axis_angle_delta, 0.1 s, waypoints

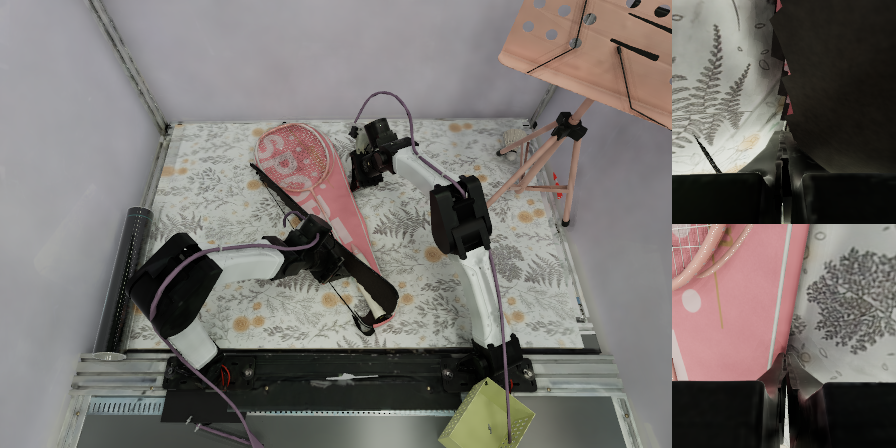R 498 -17 18, 32 53 -79, 42 -82 -38, 0. L 239 4 25, 33 -48 -81, 47 -66 58, 0. Camera -175 -1 955, 51 3 -86, 1 -100 -3

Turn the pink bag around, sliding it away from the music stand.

right position: -0.1 2.5 1.0; rotation: 0.18 -0.61 0.77 4.4
left position: 0.0 0.0 -0.1; rotation: -0.49 0.70 -0.52 0.3; gripper: 0.0
